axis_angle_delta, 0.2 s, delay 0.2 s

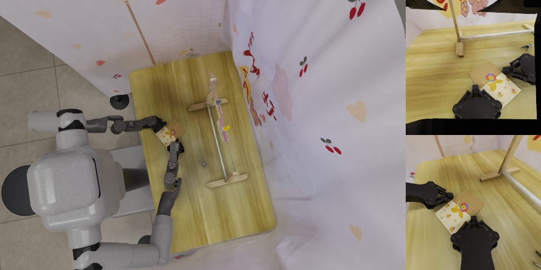R 316 154 11, 24 81 -54, 96 -28 0, 0. L 268 257 11, 84 0 -54, -1 -100 -1, 0. Camera 419 -20 1446, 3 12 -99, 98 -19 0

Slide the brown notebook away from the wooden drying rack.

right position: -2.5 -0.9 -0.1; rotation: -0.41 0.42 0.81 0.6; gripper: 0.0
left position: -1.9 -0.9 -0.1; rotation: -0.12 0.35 -0.93 1.8
